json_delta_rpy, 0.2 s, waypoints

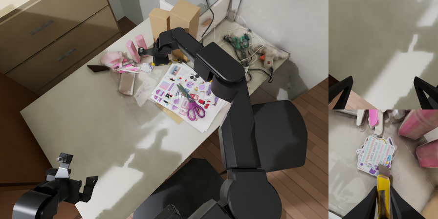R 743 -352 22, 32 19 -93, 82 -55 17, 21. L 468 157 138, 27 -31 -91, -77 -64 -1, 99. Base. Camera 260 -96 722, 34 -17 -92, -62 -78 -9

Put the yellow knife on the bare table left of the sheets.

{"right": {"position": {"x": 5.4, "y": 11.5, "z": 11.8}, "rotation": {"roll": -0.8, "pitch": -3.5, "yaw": 5.0}, "grip": 0.00}}
